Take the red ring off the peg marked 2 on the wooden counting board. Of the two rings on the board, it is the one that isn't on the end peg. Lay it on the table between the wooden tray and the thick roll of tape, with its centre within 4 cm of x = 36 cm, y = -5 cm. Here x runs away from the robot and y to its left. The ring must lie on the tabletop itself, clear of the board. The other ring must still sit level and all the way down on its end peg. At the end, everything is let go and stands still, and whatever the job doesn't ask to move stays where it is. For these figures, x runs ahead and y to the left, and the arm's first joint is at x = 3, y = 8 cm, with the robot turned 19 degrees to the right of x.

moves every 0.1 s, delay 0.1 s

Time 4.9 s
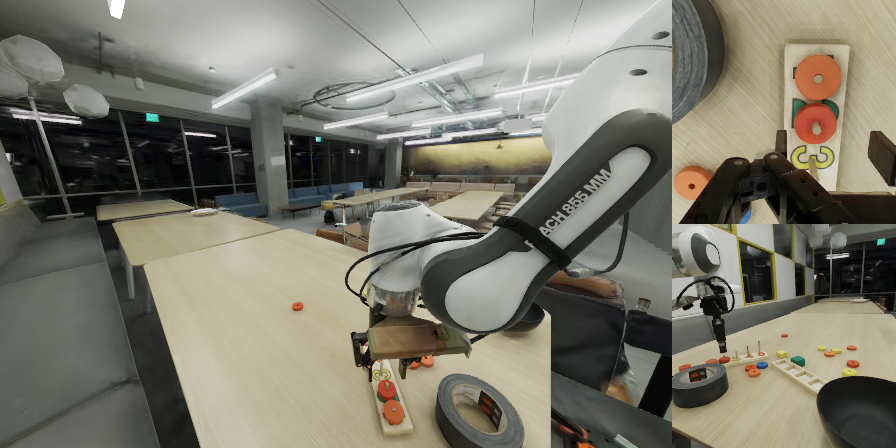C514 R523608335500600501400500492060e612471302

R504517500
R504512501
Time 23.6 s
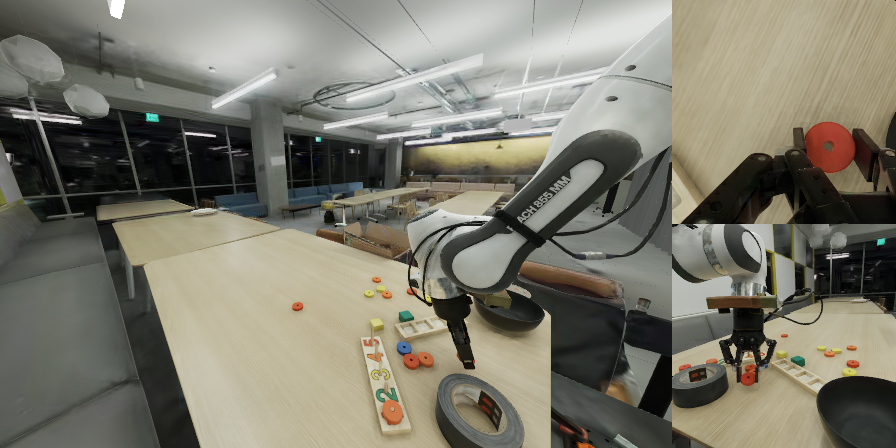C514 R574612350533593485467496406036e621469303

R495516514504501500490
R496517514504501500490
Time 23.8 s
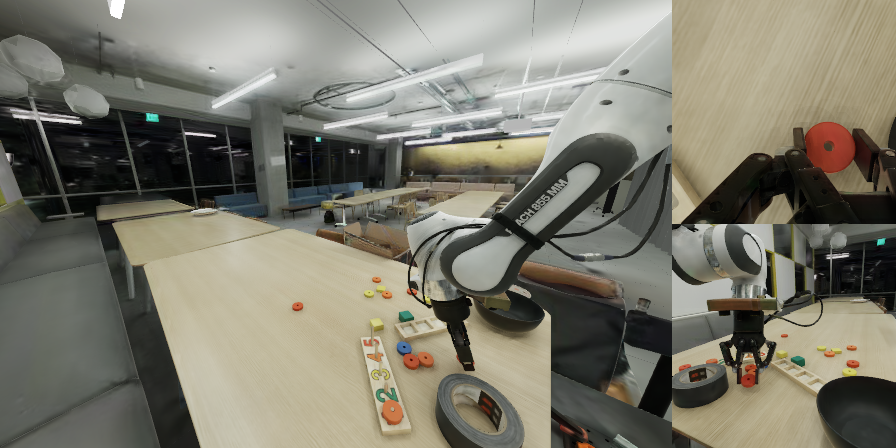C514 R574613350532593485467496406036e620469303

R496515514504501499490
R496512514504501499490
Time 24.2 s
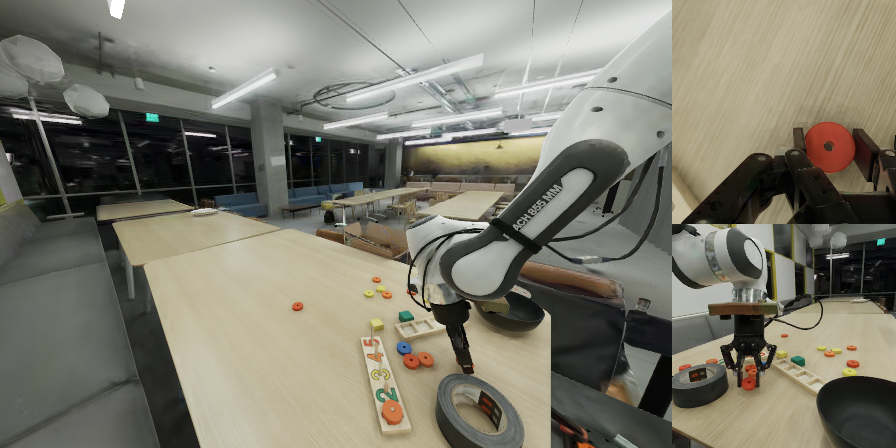C514 R574615350533593485467497406036e619470305

R495507514504501500490
R496507514504501500490
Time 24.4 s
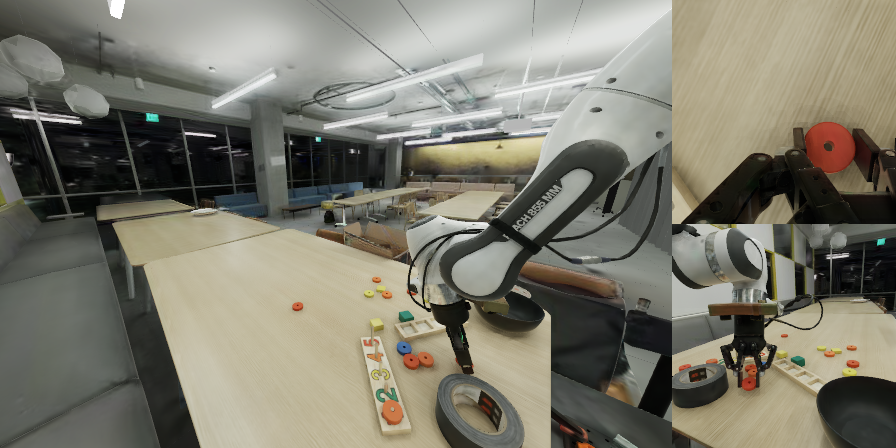C514 R574615351533594486467497406036e619470305

R496507511503501500490
R496506507
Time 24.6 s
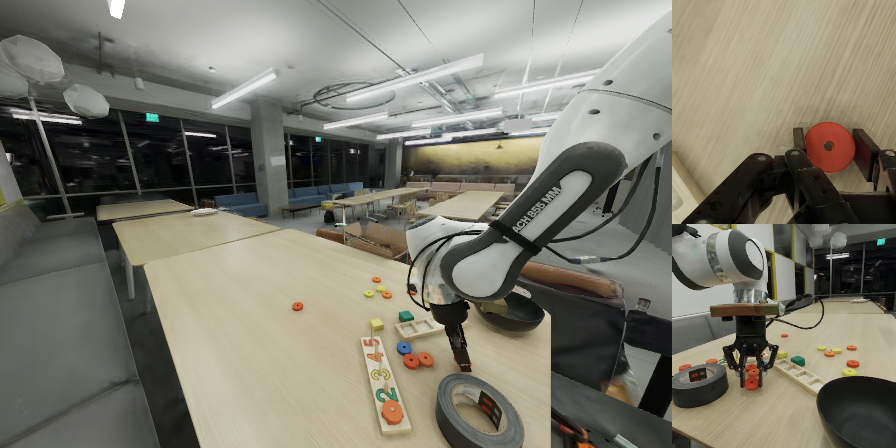C514 R574616353532594488466499406036e618470306

R497504503
R498501501
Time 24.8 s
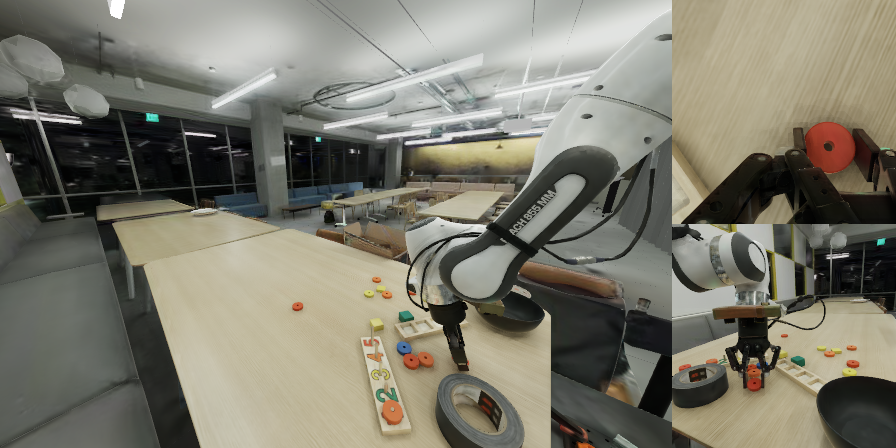C514 R573617354532594488466500406036e618471307

hold
R499498499
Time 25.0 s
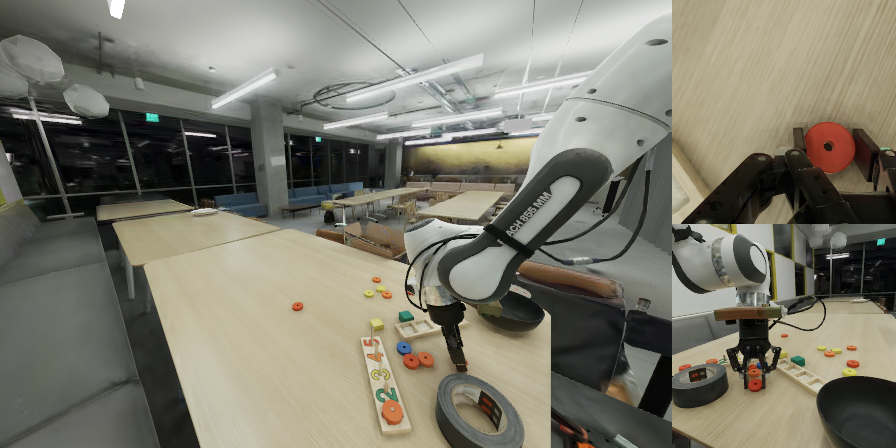C514 R573617354532594488466500406036e617471308

R500498499
R501498499
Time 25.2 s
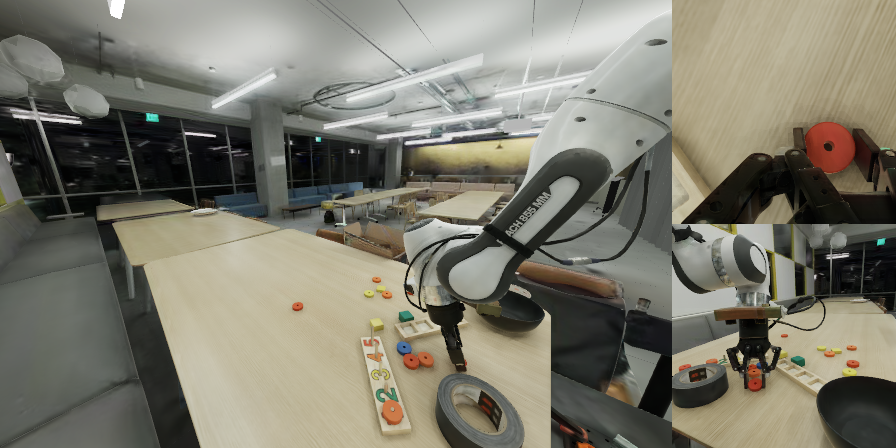C514 R572617354532594488466500406036e617471308

R502498499
R502498499
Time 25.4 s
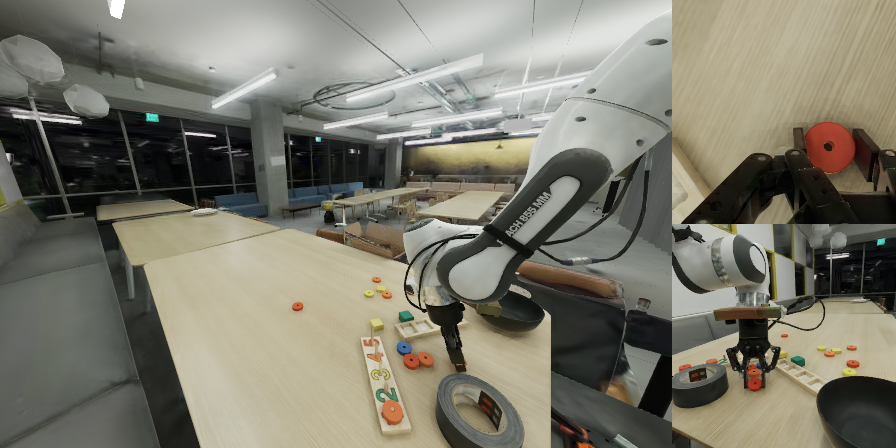C514 R572617354532594488466500406036e617471308

R502498499
R502498499
R502498499
R502498499500500500524
R502497499500500500524
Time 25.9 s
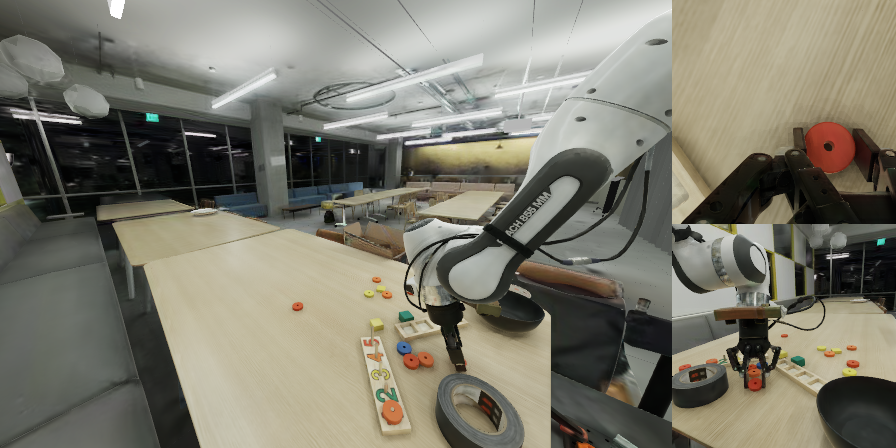C514 R572617354532594488466500406036e617471308

R502495498500500500524
R502493498500500499517
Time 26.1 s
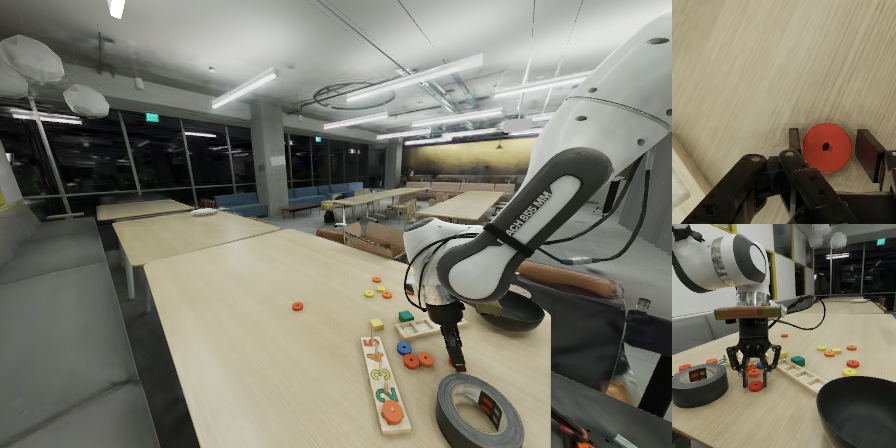C514 R572617354532594488466500406052e617471307

R502482497499500499508
R503472497
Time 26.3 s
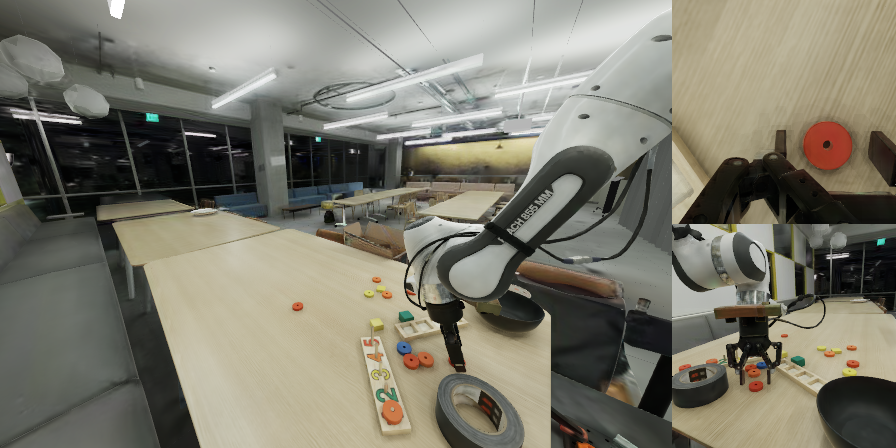C514 R572616354532594489466500406060e618470306

R502453497
R499438497
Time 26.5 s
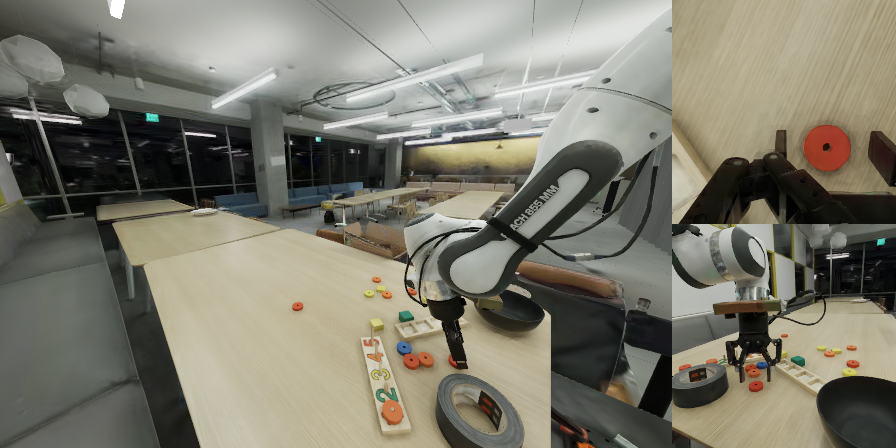C514 R574611355534594489466502406060e620469303

R497426495
R496420494498499502500
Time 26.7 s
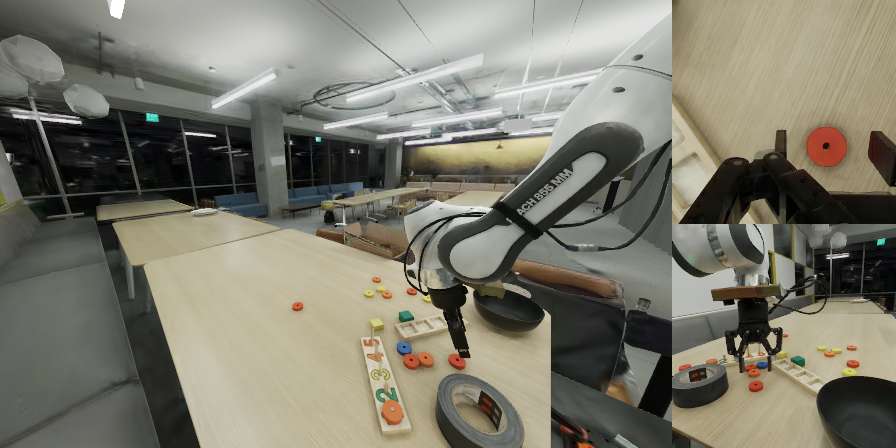C514 R574602356534593490465503406060e624468298

R495426492497499502500
R494434491497499503500
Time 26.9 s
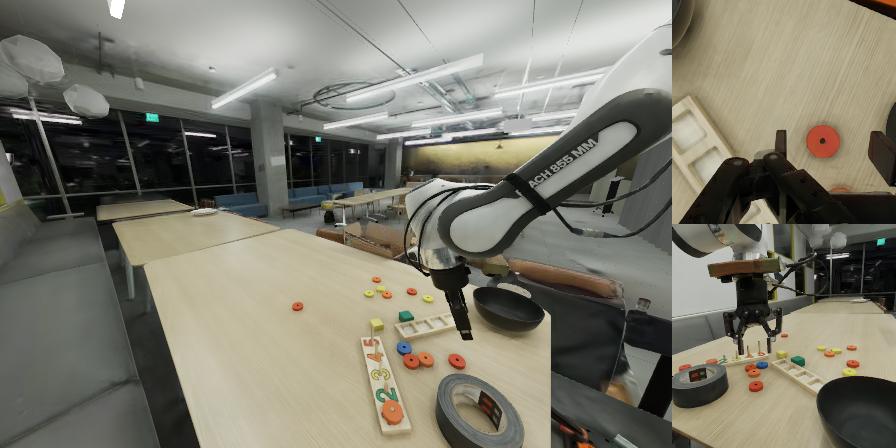C514 R574590356534593491465504406060e629468292

R494457491496498502500
R494477491495498502500
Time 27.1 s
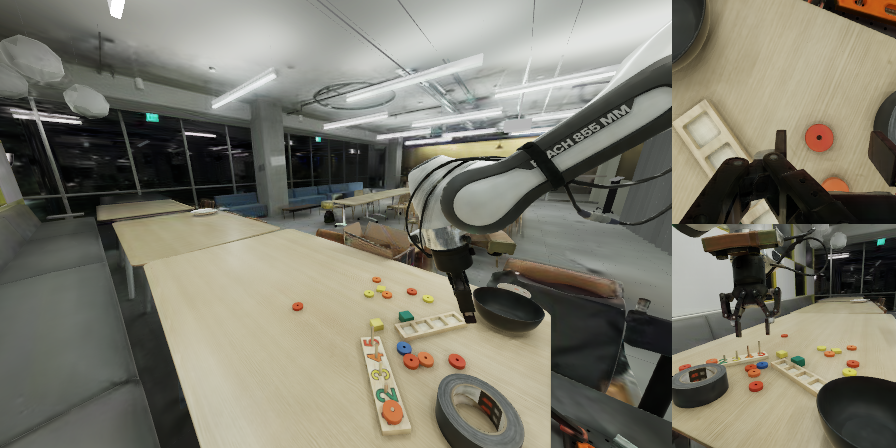C514 R574581356534594492465505407060e632467287

R493493492494498502500
R493500492494499502500
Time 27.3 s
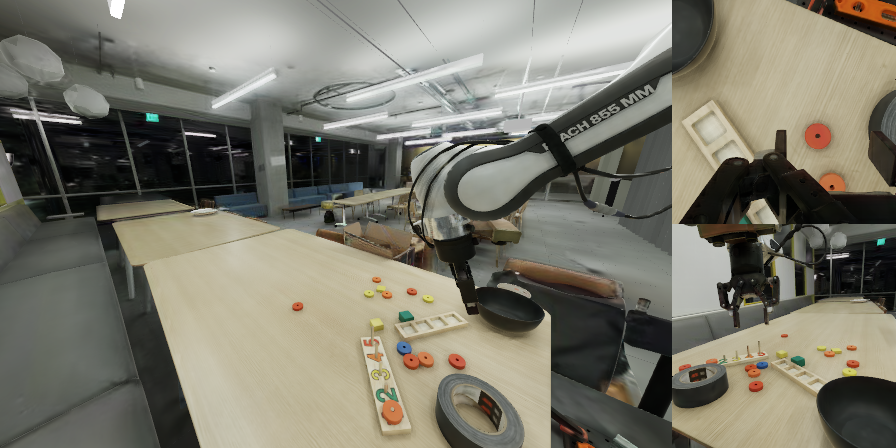C514 R575579356534594493465505406060e633468285

R492502493494499502500
R493502493494499502500
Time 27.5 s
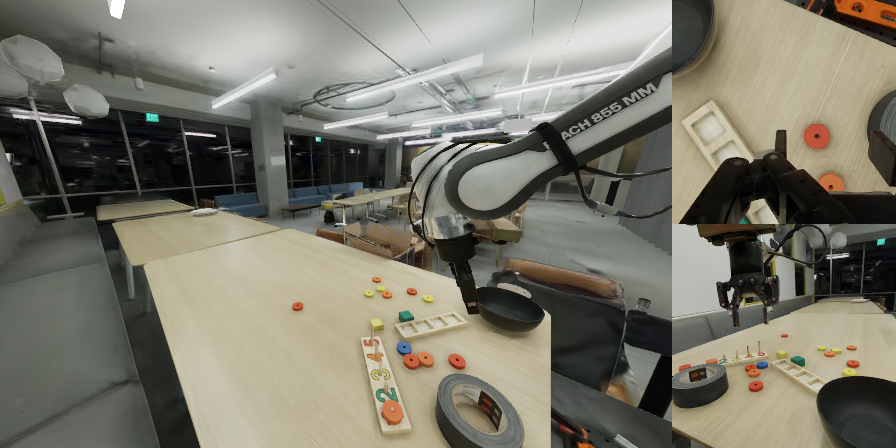C514 R574579355533594492465504406060e633468285

R493501495495499501500
R495501498496499501500
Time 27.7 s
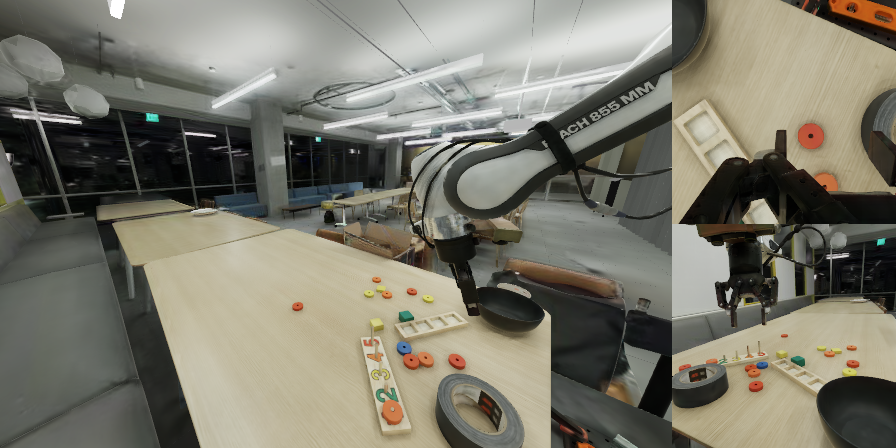C514 R574579354533594490466502406060e633467286

R496500500
R498500501
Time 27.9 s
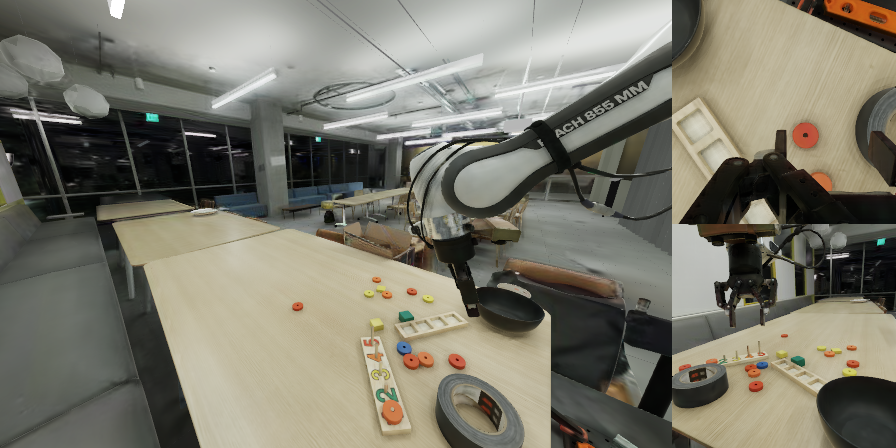C514 R573579354532594488466500406060e633467287

hold
hold
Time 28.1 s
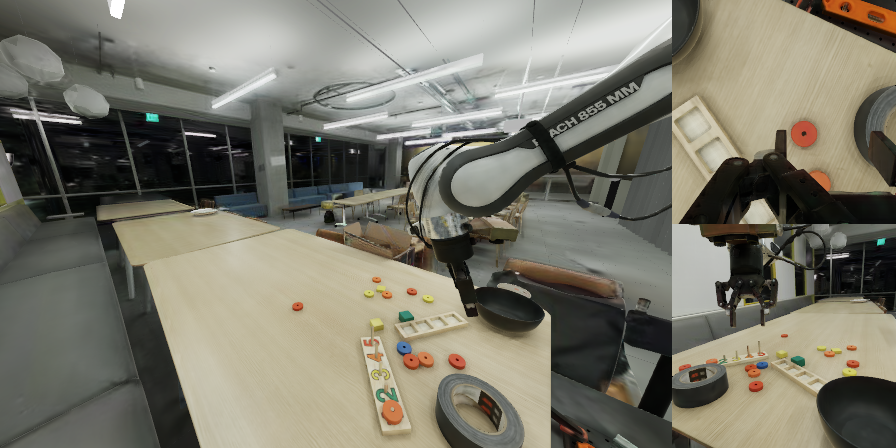C514 R573579354532594487466499406060e632467287

hold
hold
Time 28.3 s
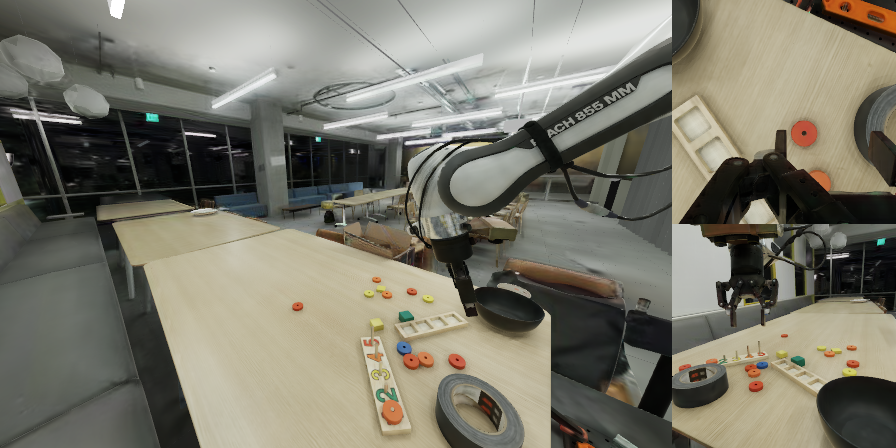C514 R573579354532594487466499406060e632467288

hold
hold
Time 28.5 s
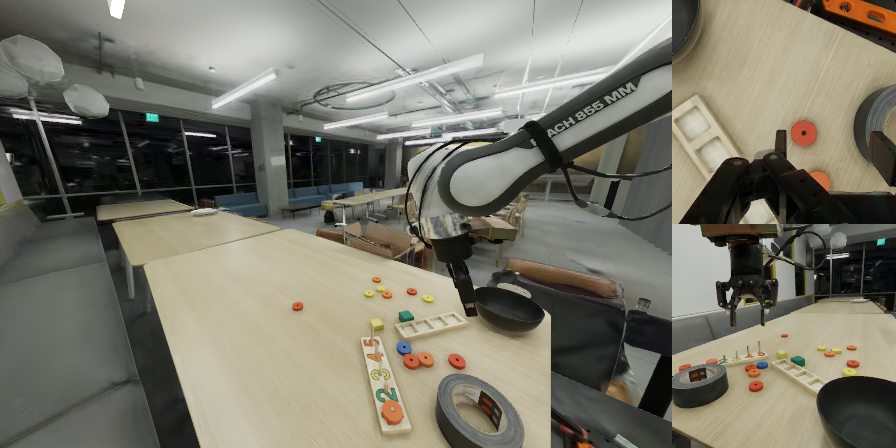C514 R573579354532594487466499406060e632467288

hold
hold
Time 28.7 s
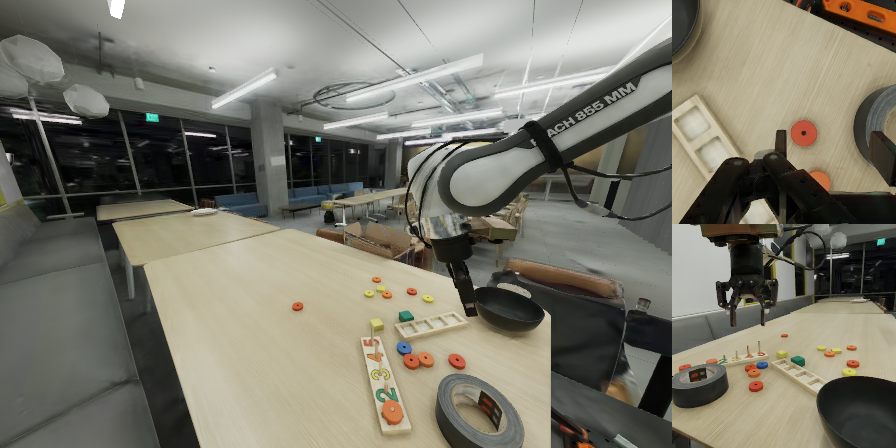C514 R573579354532594487466499406060e632467288

hold
hold
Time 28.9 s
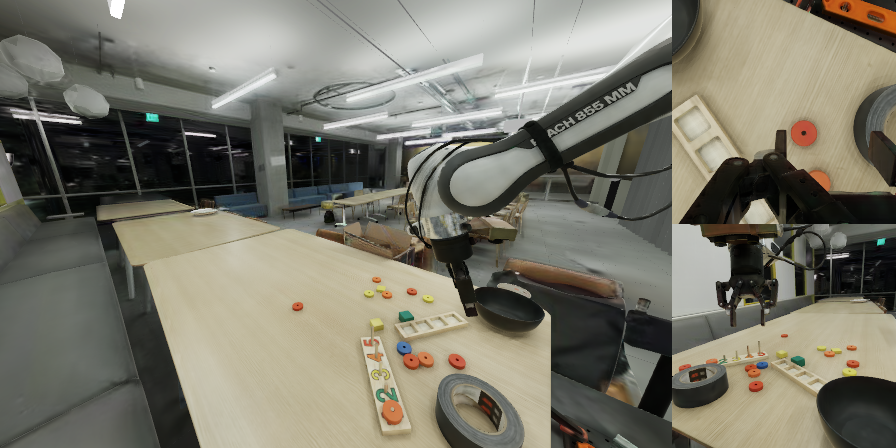C514 R573579354532594487466499406060e632467288

hold
hold
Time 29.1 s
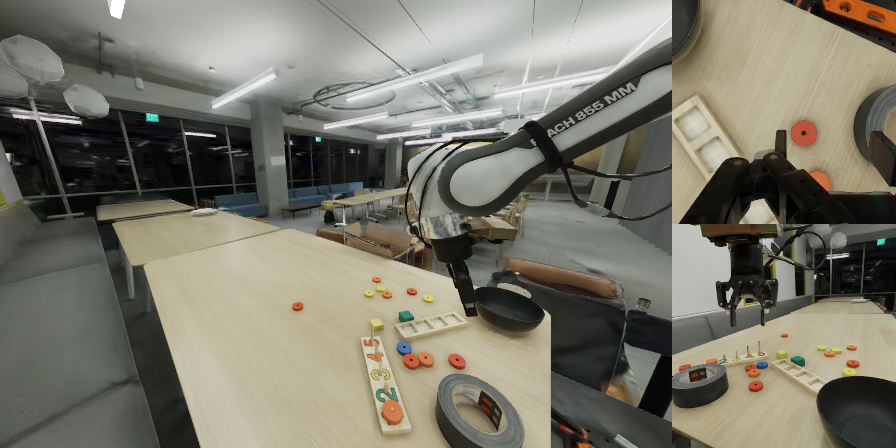C514 R573579354532594487466499406060e632467288

hold
hold
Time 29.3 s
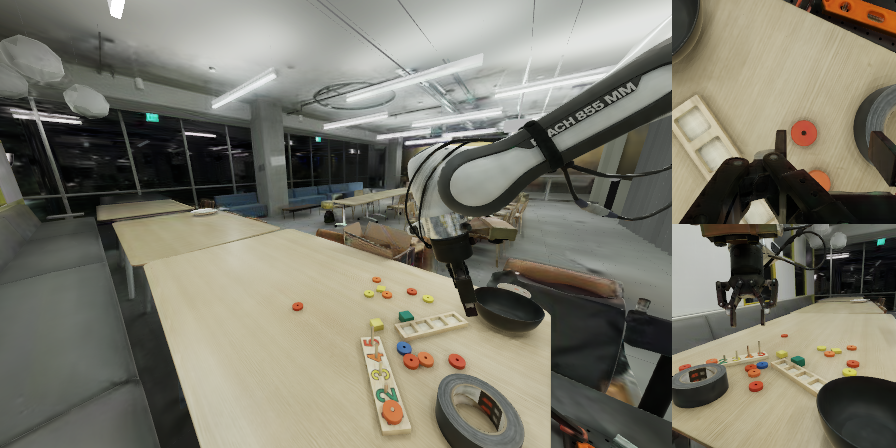C514 R572579354532594487466499406060e632467288

done
